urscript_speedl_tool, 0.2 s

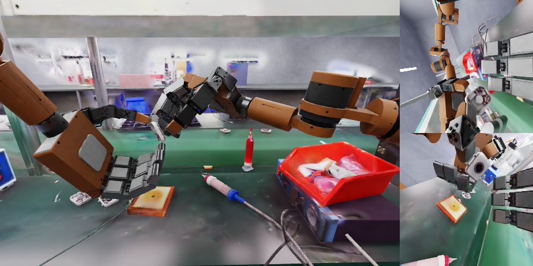R -67 149 436, -49 69 -54, 19 -52 -83, 69, tips -133 -46 136, -172 -125 132, -147 -153 129, -123 -179 116. L -114 153 408, 91 -42 5, 41 82 -41, 45, tips -132 57 131, -148 119 126, -113 136 127, -89 161 116. Base. Camera 364, 0 35 94, 100 0 0

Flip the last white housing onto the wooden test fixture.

speedl(in_tool([-0.051, -0.010, 0.075, -0.07, 0.12, -0.10]), a=5) # right
rq_move(102) # right
set_thumb([0.000, 0.000, 0.000]) # right
set_index([0.000, 0.000, 0.000]) # right
set_middle([0.000, 0.000, 0.000]) # right
set_ring([0.000, 0.000, 0.000]) # right
speedl(in_tool([0.000, 0.000, 0.000, 0.00, 0.00, 0.00]), a=5) # left
rq_move(162) # left
set_thumb([0.000, 0.000, 0.000]) # left
set_index([0.000, 0.000, 0.000]) # left
set_middle([0.000, 0.000, 0.000]) # left
set_ring([0.000, 0.000, 0.000]) # left
set_base([0.000, 0.000, 0.00])
